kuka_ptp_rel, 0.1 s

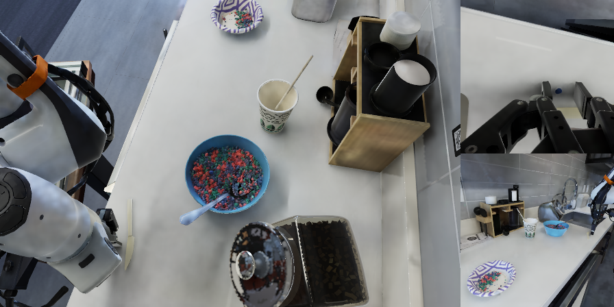R joints -28 3 -24 -147 3 150 -51, 277 -355 12, 1 0 -100, 7 100 0, 31. Camera 512 -469 651, 2 45 -90, 100 -7 -1

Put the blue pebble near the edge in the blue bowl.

PTP_REL {A1 0.03, A2 -0.06, A3 -0.15, A4 0.10, A5 -0.04, A6 -0.15, A7 -0.05}
GRIP(27.3)
